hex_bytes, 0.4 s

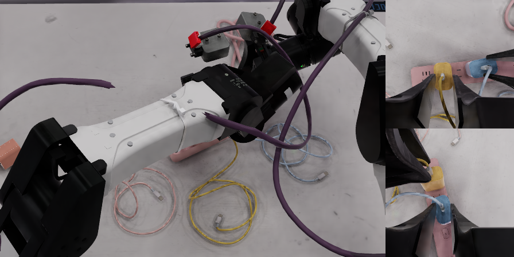R 80 665 530, -91 35 -22, -24 0 97, 20. L 27 662 486, -31 61 73, 92 0 39, 25. Camera 760, 1 83 56, 100 -1 0

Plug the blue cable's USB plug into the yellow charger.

804801805800800800C7A8158027FA800800800B69
